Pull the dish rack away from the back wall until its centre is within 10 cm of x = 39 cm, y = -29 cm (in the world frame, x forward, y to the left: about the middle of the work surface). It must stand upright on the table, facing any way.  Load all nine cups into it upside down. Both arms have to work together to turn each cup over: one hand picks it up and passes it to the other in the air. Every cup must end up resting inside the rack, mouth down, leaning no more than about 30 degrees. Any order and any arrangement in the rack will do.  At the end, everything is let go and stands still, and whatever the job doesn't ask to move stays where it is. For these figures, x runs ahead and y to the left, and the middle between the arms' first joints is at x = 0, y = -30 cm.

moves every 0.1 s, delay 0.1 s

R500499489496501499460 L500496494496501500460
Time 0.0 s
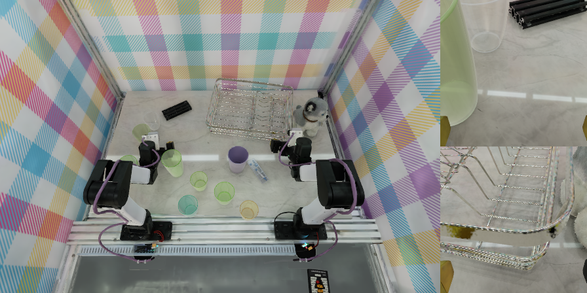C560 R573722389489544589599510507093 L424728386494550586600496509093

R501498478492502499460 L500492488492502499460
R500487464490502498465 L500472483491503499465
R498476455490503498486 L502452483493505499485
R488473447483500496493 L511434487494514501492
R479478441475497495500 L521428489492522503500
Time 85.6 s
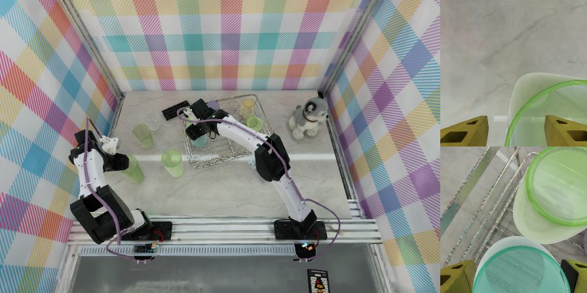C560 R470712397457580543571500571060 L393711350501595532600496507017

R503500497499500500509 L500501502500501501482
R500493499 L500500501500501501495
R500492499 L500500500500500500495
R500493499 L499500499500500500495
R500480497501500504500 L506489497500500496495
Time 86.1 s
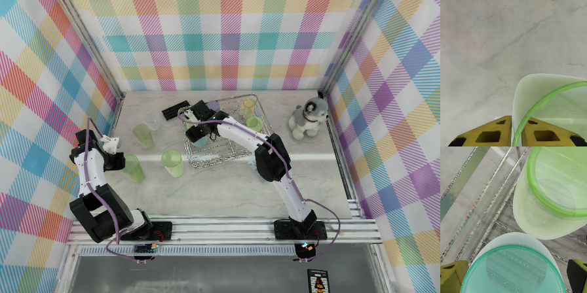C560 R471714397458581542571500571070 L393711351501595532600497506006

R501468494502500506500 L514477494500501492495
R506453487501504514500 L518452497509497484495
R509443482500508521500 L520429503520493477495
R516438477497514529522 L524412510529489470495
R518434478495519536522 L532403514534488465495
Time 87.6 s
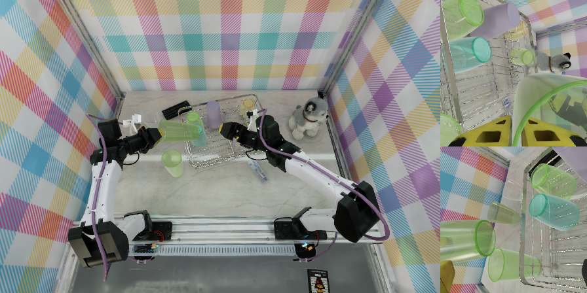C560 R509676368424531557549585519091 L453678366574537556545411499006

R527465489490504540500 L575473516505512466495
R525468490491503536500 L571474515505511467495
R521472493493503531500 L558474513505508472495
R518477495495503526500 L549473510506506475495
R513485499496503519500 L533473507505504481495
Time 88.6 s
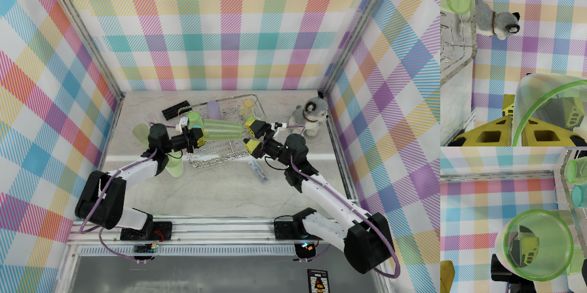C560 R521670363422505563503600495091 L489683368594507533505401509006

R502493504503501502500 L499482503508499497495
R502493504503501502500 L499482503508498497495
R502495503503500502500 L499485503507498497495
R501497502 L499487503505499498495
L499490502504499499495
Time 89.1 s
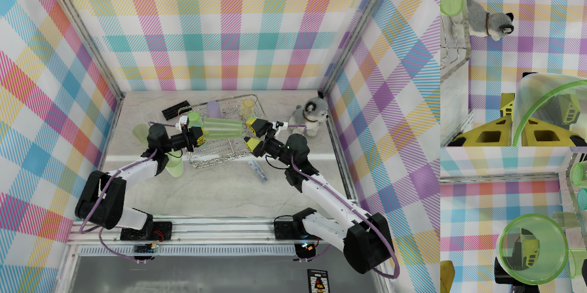C560 R522667364423501564500600498091 L489680368594503534502400504006

R498502501 L499494502
R498504501 L500495502
R499505501 L500495502
R499504501 L500495501
R499503500 L500495501
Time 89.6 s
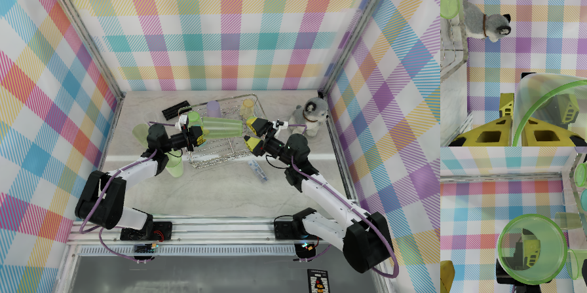C560 R522667364422501563500600499091 L489679368594503534502400504006

R500502500 L500495500
L500497500
hold
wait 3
R501502501500501500500 L506499498500499500495
R501502502501503500500 L513500498500497500495
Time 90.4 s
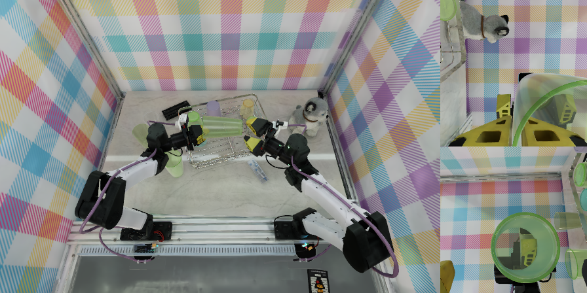C560 R522668364422501563500600498091 L489678369594502535502400502006

R501505501500502500500 L521500493500499500495
R500505500500501500500 L525501489
R501502501 L522501487499502500495
R500498501 L517502487499504500495
R500496502 L509502492499503500495
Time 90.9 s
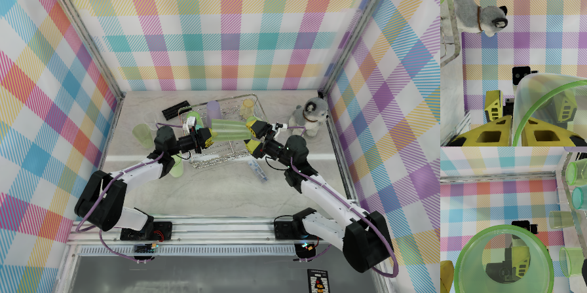C560 R522671363422504563501600496091 L498678364595502532502400502006

R500495502 L504502497
R501495502 L502502498
R501495502 L502502499
R500496502502502500460 L502502499
R500497502501502500460 L502502499
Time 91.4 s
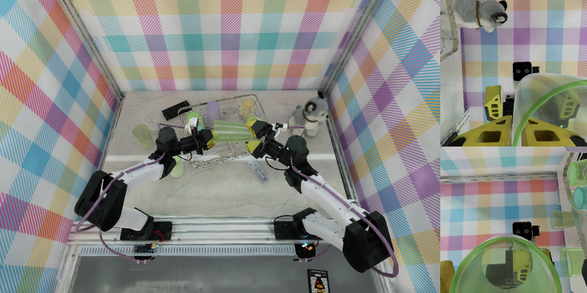C560 R522670363423502563500600497082 L499678363595502531502400502006

R500499502501501500460 L502501499
R500502501499501499460
R500502501499501499460
R500502501499501499460
hold
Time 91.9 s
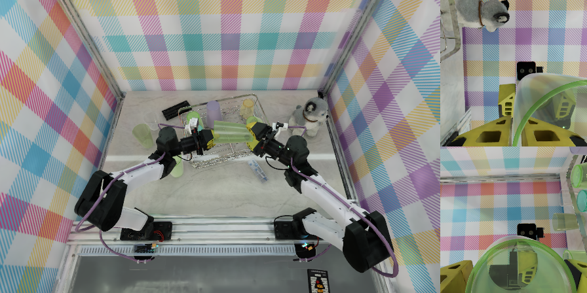C560 R522669364423501564500600498063 L499679363595503531502400502006

hold
hold
hold
hold
hold
hold
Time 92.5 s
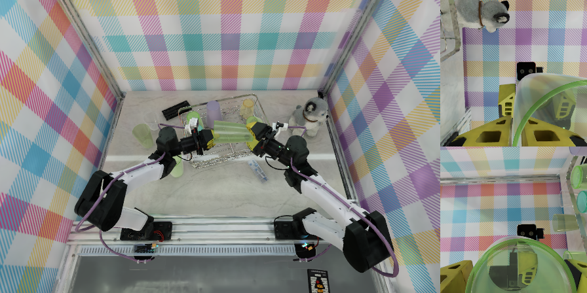C560 R522669364424501564500600498063 L499679363595503532502400502006

hold
L501499499500501500527
L501499499500501500527
L500500499501500500520
R499495499 L498504501
R499495499 L498505501
R499495499 L498505501
R499495499 L489507495498503502500
R499496499 L481510489496506503500
R499496499 L463515489494505505500
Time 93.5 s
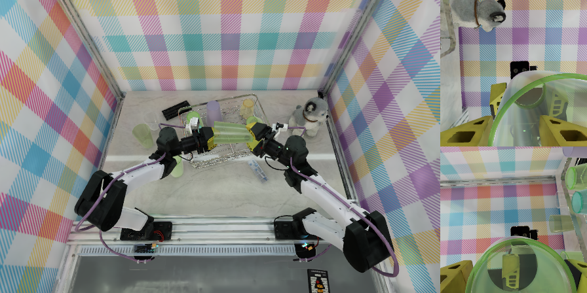C560 R522671364424503565501600496063 L499677363595501530501400502032

R500496500 L447520491492502508500
R499505506499501492490 L431531502492491520508
R498513512496502483490 L424543511492482531508
R493504519499501472490 L424553512491480540500
R490496523502500465490 L425555513491480544500
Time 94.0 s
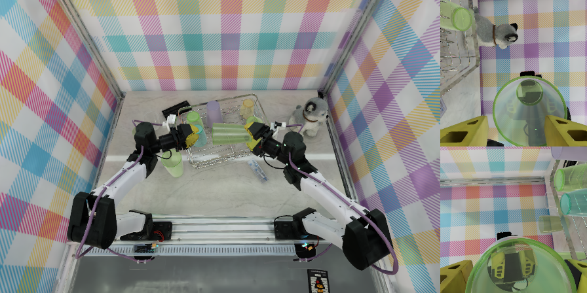C560 R521673366425513565511599493063 L477677367590513542515401499039

R486488526506497457490 L421557511489483547500
R485488527508495452490 L418556507488485549500
R484494529508493449490 L418554503485490549500
R484501530507491448490 L419557500480494548500
R483510531506489448490 L419557497475497546500
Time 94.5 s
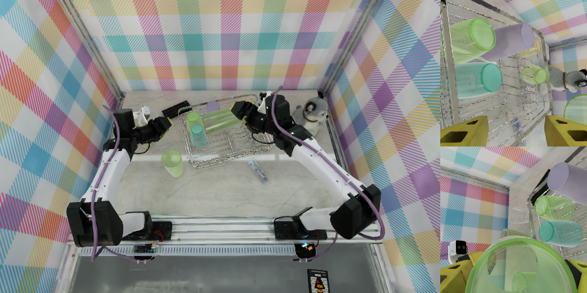C560 R512660380435541564558581506063 L446684380558551563562422506039

R482515533506487448490 L419554493472500545500
R481525533506484450490 L420548491469504544500
R481532532506482452490 L421544489466506543500
R486544527505481456490 L427538489467507538500
R489551522505481460490 L434534487468507534500
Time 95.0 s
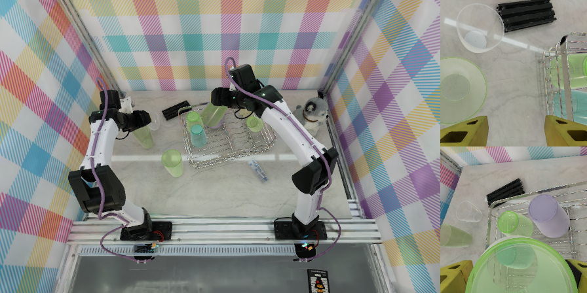C560 R500662397455565560589536528063 L415692391519582554593467518039

R494550514504483467490 L448533489474505526500
R494543512504486474490 L459532495481504520500
R493528508504489484490 L479534486483503510500
R491516506503491491490 L493534480484503502500
R493507504503495496490 L498527478486502499500
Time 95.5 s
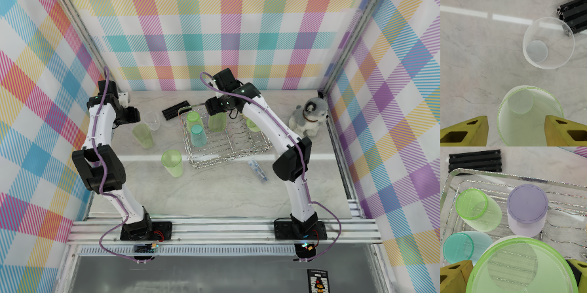C560 R496678403468578555588502548063 L400698398497591542599496515039

R494503503502497498490 L498524478487501499500
R495503502 L498524478487500498500
R495503502 L498524478487499498500
R496504502 L499524478487499498500
R496505502 L498524478487499498500
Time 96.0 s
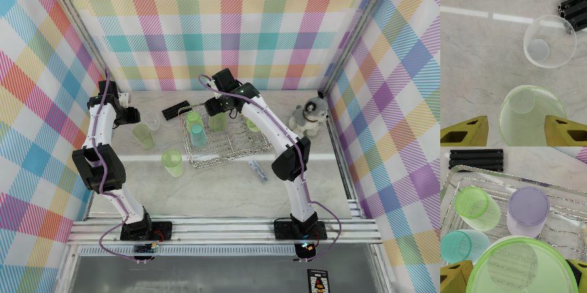C560 R495678403468577555586500551063 L400698398497591542599497514039

R496505502 L499523478488499498500
R497503502 L499520479489499498500
R499500502 L501513483491500499500
R500497502 L502506489494500499500
R500496502 L502502494497500500500
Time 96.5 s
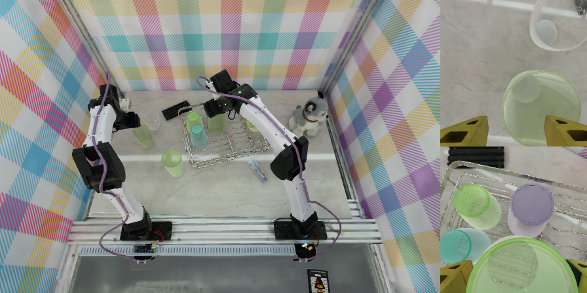C560 R495680403468578554586499551063 L399703393498594534599497515039

R500496502 L501500497
R500496502
R500497501
R500498501
R500498501
R500498501
R500498501
R500498501
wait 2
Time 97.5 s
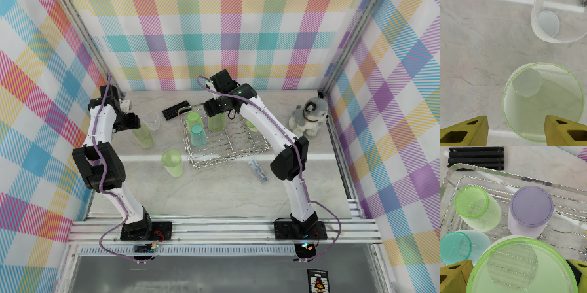C560 R494679404468577555586499551063 L399704392498595532599497515039

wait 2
R498503502 L498503506502500500500
R496506504502500501490 L497508511504500501500
R495517505 L496514513504500501500
R495529505502500501490 L496519515504500501500
R498538500 L495520515504500501500
R500533498501500501490 L496523515504500501500
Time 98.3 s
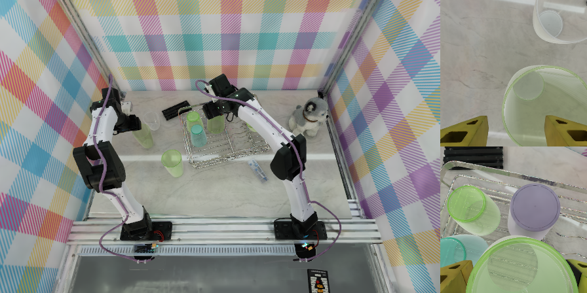C560 R493692405470579553586499551063 L399709393498595532599497515039

R501517497503500503490 L496523514
R500505498504500504490 L496522513503500500500
R502499495503500503490 L497517510501500500500
R506503491500499500490 L498514506500500500500
R506503490 L498509505
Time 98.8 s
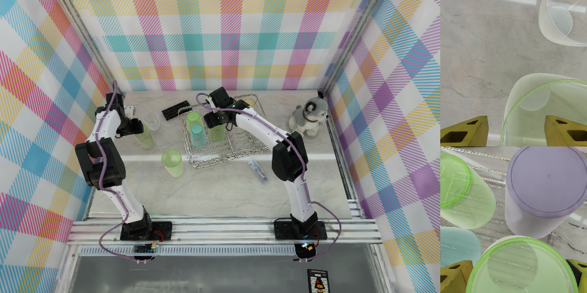C560 R493702405470579554586499550063 L399716394498595532599497515039

R506502490 L498507504
R506502490 L498505506
R506502490 L498505506
R506502490 L498504506
R506502490 L498504506
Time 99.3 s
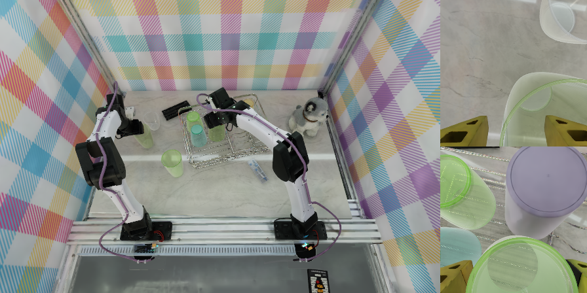C560 R493702405469578554586499550063 L399717393498595531599497515039

R505502491498499498514 L498504505501500500460
R504502492498499498510 L498502503501500500460
R503502494498499499509 L499501502500500500483
R502501495
R501500496
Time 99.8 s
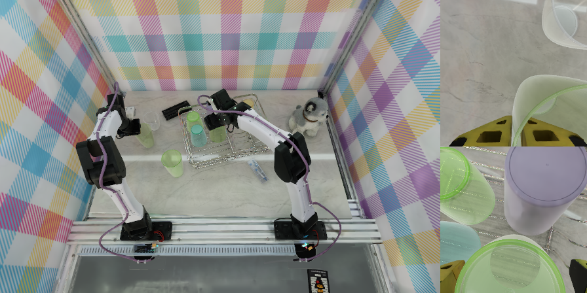C560 R494702404470579554586499550073 L398718395498595532599497515005

R501501497
R501493491498499501500 L505489495500501496496
R502485486498499502500 L511479488499501493495
R502469480499501511500 L514455489509499487496
R501455477500503519500 L518430491520497481496
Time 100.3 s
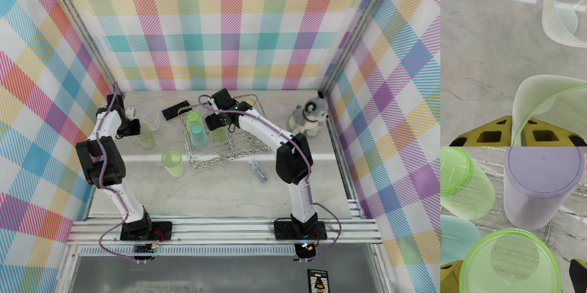C560 R496700401470579553586499550073 L399718394500595531599495515005

R504448472499508530518 L531409489530495473496
R504442473498511538518 L545400483534493468496
R506446474497513542510 L564418482530495466496
R506449478496513544500 L576438484525497465496
R508458483494512545500 L586457486519501464496
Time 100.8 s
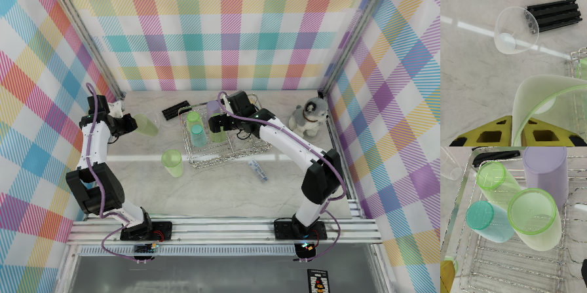C560 R502682385451569554586529542091 L409694387519579558591464519005

R509463485492510546500 L591463487515504464496
R508467485491506546500 L590460488514507463496
R507466484491503546500 L588455488514508462496
R506464484491500546500 L588451486513511460496
R507462484491498545500 L588450484511514459496
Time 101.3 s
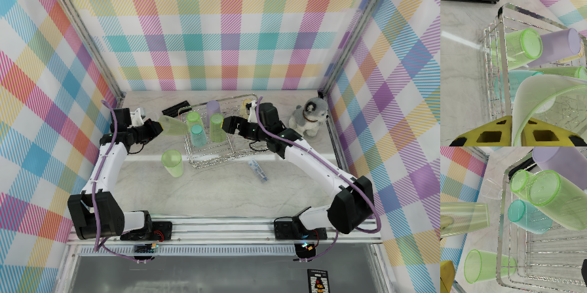C560 R510676374431548554567571523091 L442690380550560562571430511005

R508462484492496544500 L587449483509518457496
R509463484492495543500 L586448481508521456496
R508467485493494539500 L579450479507521458496
R508469487494494535500 L573452478505522460496
R507472490495495529500 L559460482504518465496
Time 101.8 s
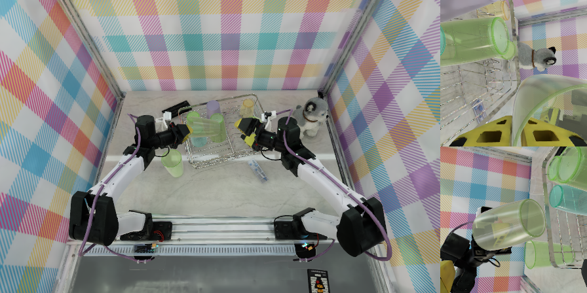C560 R517672366415518550524597505091 L477684373584526548529404501005

R506475492496496525500 L549464484503515470496
R505482497497498518500 L534470487502511478496
R505490502496501513500 L524474489501508483496
R504491504499501509500 L513476490502505488496
R503491504501501506500 L508480491503504492496
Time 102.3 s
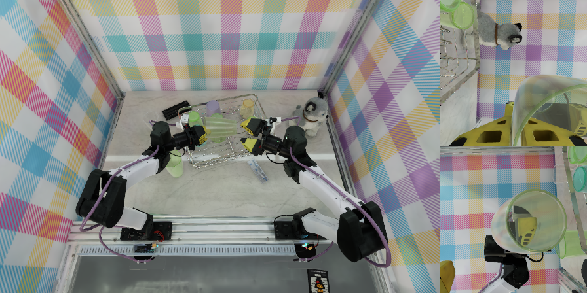C560 R518671363413507548505600495091 L491682371592508538506400506005

R503489505503501505500 L505481491504503494496
R503489505504500504500 L504483492505503496496
R503490505504500503500 L504485492505503496496
R503491505504500503500 L504486492505503497496
R501493503504500502500 L504487492504503497496
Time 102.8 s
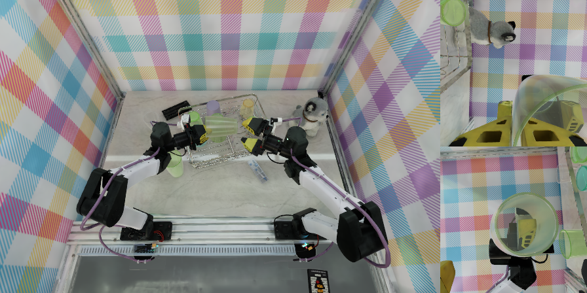C560 R519669364413505549502600495091 L491681371593505537504400505005

R499495502503500501500 L502490494503503498496
R499499502 L501492495502502499496
R499502502 L500494497
R499503502 L499495498
R499503502 L499496499
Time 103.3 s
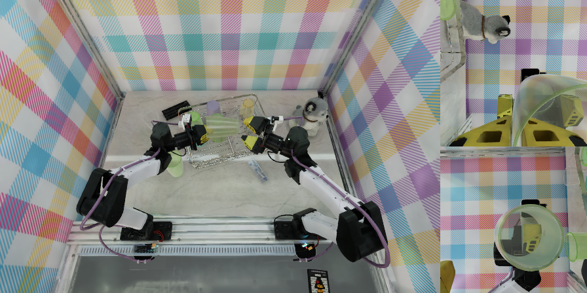C560 R519667364413501549500600498091 L492679369594503535502400503005

R499502501 L499497499
hold
hold
hold
hold
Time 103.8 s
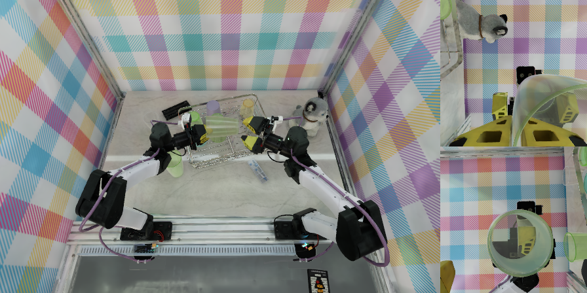C560 R519668364413502549501600498091 L492677369594502535501400502005

hold
L507501501500497500496
R500501501501500500500 L513501501500495500496
R501503500 L522501495500495500496
R500504500500500500500 L525501493500495500496
R500502499 L521501492500497500496
R500502499 L516502492500499500496
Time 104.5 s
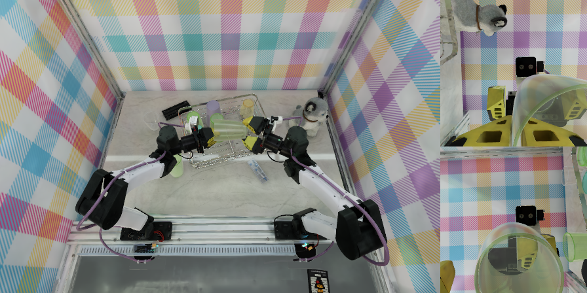C560 R519668365413502549501600497091 L500677364595502532502400502005

R501502499 L507502498
R501502499 L502502502
R500502499 L499502505500496501496
R500502499 L499502505500496501496
R500502499500500500460 L499502504
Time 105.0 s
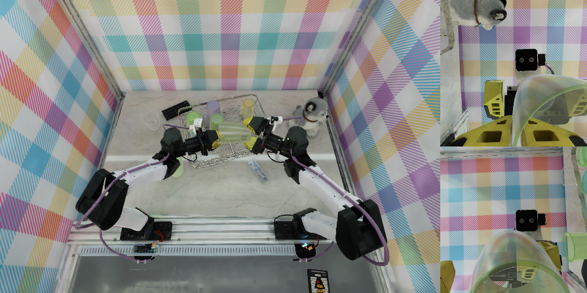C560 R519669364413502549501600497091 L503677362595502532502400502005

R500500500500500500460 L500502502
R500500500500500500460 L500502501
R500501500499500500460
R500501500499500500460
R500501500499500500460
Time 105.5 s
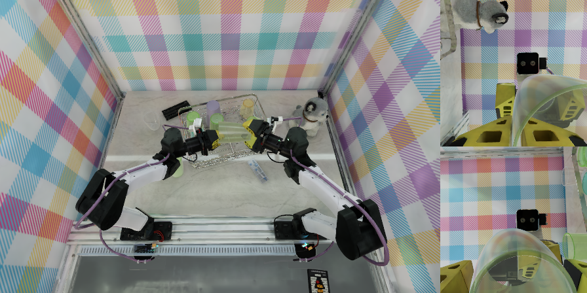C560 R519669364413502549501600498064 L503678363594503533502400502005

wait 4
L500500501500500500528
L500500501500500500528
L500500500500501500520
hold
L501500498
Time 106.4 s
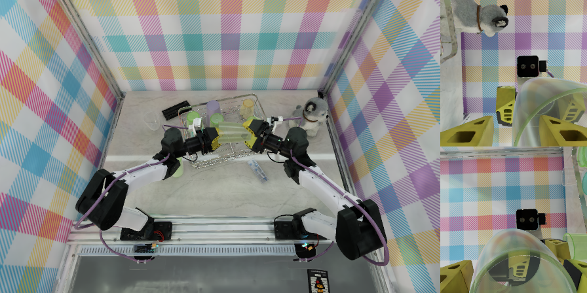C560 R519669364413502549501600498064 L503678363594503535502400502031

L501500498
L491503492497505500500
L481507487496508502500
L461513490494506505500
L444520497493503509500
R497512504497502491490 L432535515493493522508
R494524508493505482490 L428549528493485533508
